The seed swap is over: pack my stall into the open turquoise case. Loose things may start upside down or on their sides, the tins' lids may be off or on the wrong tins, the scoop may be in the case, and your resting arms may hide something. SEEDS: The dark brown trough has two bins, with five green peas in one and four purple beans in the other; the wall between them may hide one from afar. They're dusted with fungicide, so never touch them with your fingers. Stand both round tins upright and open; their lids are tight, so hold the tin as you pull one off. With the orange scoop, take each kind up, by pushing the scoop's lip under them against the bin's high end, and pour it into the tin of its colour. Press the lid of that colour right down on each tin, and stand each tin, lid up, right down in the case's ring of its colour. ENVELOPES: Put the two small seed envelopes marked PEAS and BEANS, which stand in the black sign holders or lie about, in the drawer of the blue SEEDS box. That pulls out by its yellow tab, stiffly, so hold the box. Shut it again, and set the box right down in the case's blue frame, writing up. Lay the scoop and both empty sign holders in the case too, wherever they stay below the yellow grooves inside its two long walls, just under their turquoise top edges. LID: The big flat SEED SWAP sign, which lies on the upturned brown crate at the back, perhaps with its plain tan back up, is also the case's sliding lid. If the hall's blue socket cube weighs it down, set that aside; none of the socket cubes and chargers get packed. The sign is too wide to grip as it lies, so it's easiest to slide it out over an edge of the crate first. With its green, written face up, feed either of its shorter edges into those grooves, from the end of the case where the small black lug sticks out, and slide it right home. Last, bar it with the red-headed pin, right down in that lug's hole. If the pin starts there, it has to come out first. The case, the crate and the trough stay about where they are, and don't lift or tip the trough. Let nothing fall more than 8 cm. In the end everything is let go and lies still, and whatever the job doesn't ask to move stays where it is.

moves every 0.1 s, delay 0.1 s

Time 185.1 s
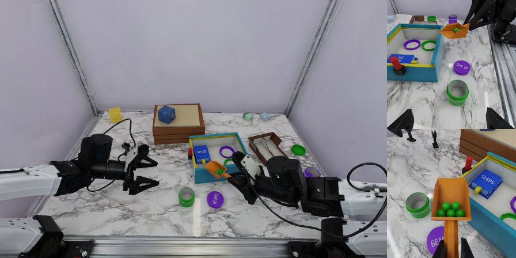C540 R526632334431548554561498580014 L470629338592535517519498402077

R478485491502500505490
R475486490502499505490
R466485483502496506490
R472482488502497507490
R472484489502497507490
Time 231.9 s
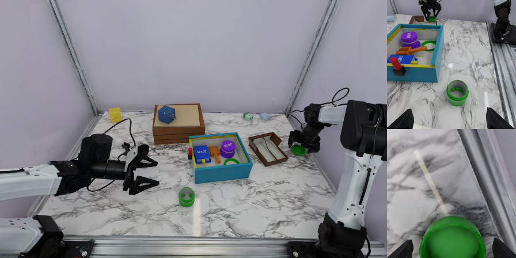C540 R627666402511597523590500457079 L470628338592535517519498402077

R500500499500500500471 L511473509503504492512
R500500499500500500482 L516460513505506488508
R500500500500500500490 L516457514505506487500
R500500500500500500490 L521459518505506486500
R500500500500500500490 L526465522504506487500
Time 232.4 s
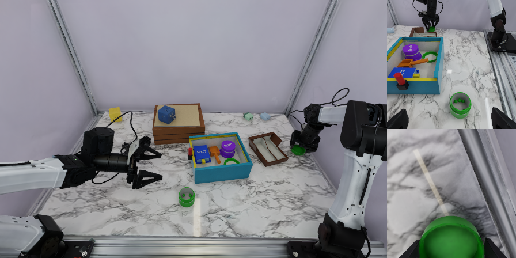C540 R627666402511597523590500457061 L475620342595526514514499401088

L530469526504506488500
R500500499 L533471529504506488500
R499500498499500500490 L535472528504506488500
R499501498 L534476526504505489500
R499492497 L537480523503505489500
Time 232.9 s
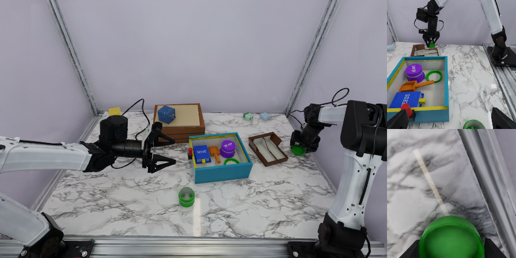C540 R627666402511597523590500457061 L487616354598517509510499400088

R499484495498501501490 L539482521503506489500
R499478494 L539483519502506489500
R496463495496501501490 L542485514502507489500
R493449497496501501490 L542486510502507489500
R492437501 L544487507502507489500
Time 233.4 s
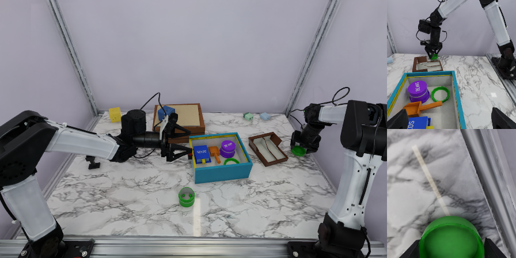C540 R627662401510598518590499457061 L502615364600507504504499400088

R489433501498501500490 L532488503502505491500
R483433496497501501490 L518488499501503493500
R479432494497501501490 L507487497501502495500
R483447493497502500490 L504487498502501496500
R481451491498502500490 L504490498501501497500
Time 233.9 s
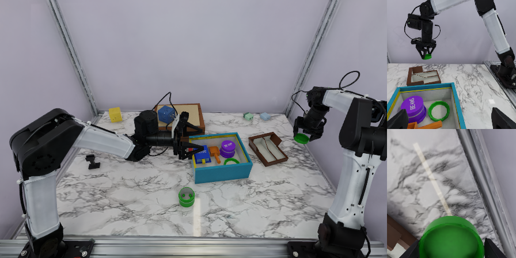C540 R623644403509598517591499458061 L508614364600502501501499400088

R479451492498503500490 L503491498
R476445495 L503492498
R479451498501503499490 L503495498
R476459496501502501490 L502497498
R473468492499502503490
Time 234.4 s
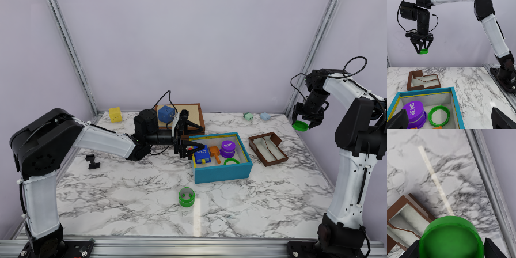C540 R616629404508598519591501458061 L508612364600500500500500400088

R468463494500502505490
R470466498502501505490
R465470498503500510490
R462475496503498516490
R464477497504498516490
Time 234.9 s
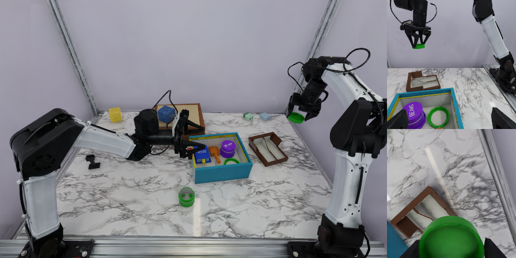C540 R606619405500597524591510460061 L509612364600500500500500400088

R459472498506497519490
R453469497507497521490
R454467496508497520490
R451462493510497521490
R448459490512496522490
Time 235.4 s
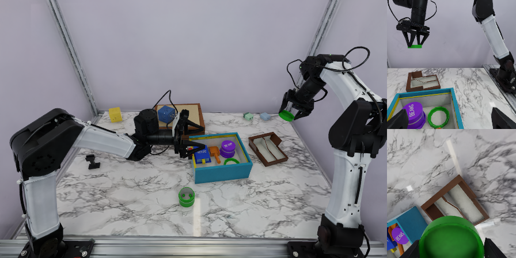C540 R594616405479594526588529464061 L509612364600500500500500400088

R452460490512497521490
R449461491513496522490
R447463492513496523490
R450468492511496521490
R448468491512495522490
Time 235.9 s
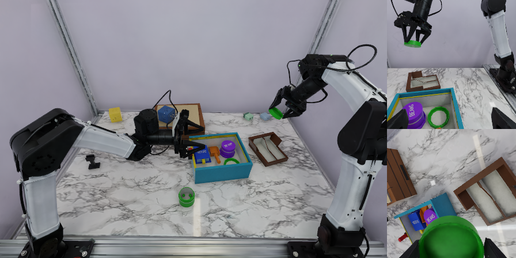C540 R580612401460587531582548469061 L509612364600500500500500400088

R446466491513495524490
R450468489512495523490
R448466488513495524490
R447465488514495525490
R451468488513495523490
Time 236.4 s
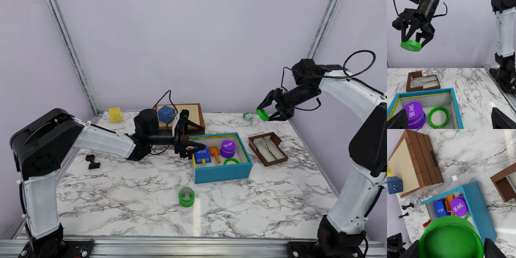C540 R565610395442574534570567476061 L509612364600500500500500400088

R450466487513494524490
R449465487514494525490
R453468486513494524490
R453468482513493525490
R453466481514493526490
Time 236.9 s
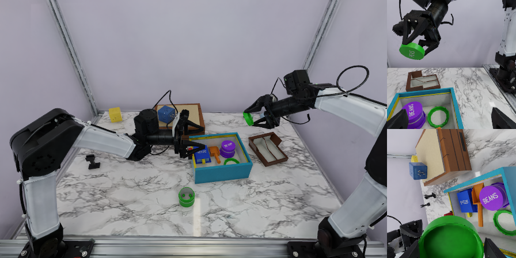C540 R549610389426557536555582484061 L509612364600500500500500400088

R457467480513493524490
R457471477511493524490
R459474476509492523490
R461481472508492523490
R468479477507493520490
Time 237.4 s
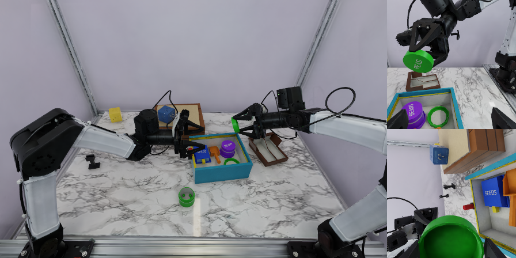C540 R536613379414538533537592489061 L509612364600500500500500400088

R470479477507494520490
R472477479508495520490
R473479478507494519490
R476478481507494517490
R480474486508495516490
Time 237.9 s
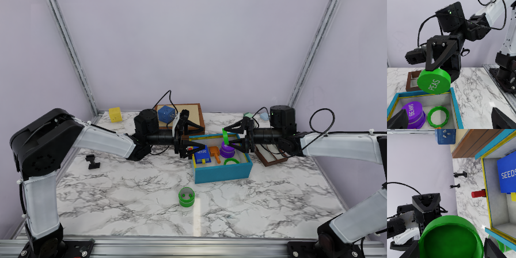C540 R527617371407524529522597490061 L509612364600500500500500400088

R482477488508496515490
R483483488507496514490
R485486489506496512490
R487485491506497511490
R488484493506498511490
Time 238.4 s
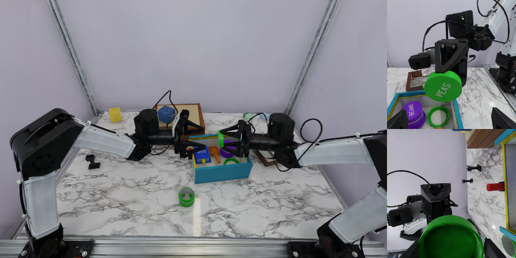C540 R523616367404511526510599495061 L509612364600500500500500400088

R488484493506498510490
R489487493505498510490
R491487494504499508490
R494486497504500507490
R495486499504500505490
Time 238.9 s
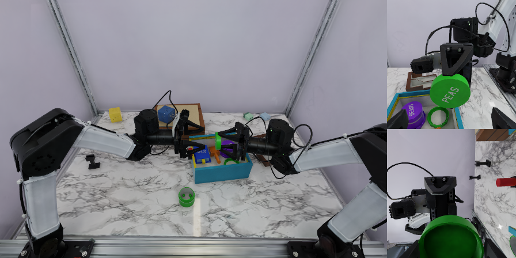C540 R520616364403505524504600496061 L509612364600500500500500400088

R496486500503500504490
R496489500502500503490
R496490500502500503490
R496491500502500503490
R497492501502500502490
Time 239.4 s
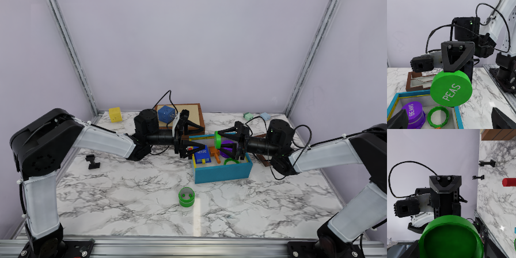C540 R520614364403502524501600498061 L509612364600500500500500400088

R499495502
R499497502
R500497502
R499497502
R499497501
R499497501
R500497501
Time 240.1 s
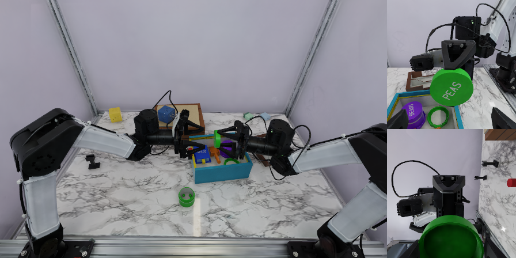C540 R519613364403501524500600499061 L509612364600500500500500400088

hold
hold
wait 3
L510501500
L517501500500499501500
L523501501
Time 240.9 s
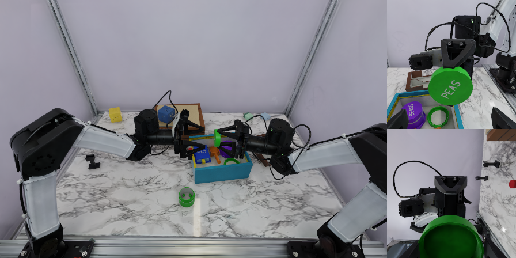C540 R519613364403500524500600499061 L509612363600500499499500400088

L524502503
L520504505500497501500
L515505507500497501500
L514504506500497501500
L514501506
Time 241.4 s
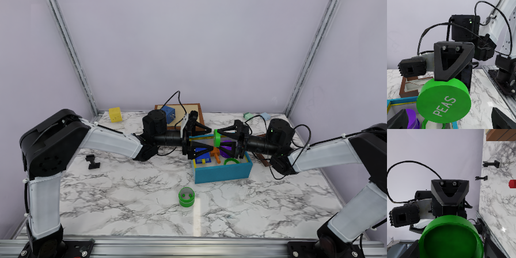C540 R519613364403501524500600499061 L516612362600501499499499400088

L514501506
L514501505
L511502505
L508503505
L506503505
